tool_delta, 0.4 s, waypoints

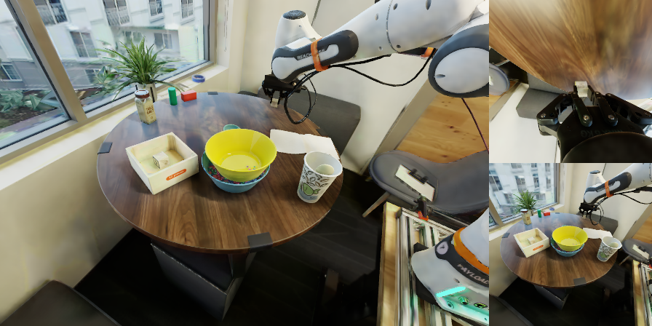R 174 382 857, 6 94 34, -99 1 16, 29. Camera 413, 7 66 74, 100 -10 0

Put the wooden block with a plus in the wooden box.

R498504487500500500471
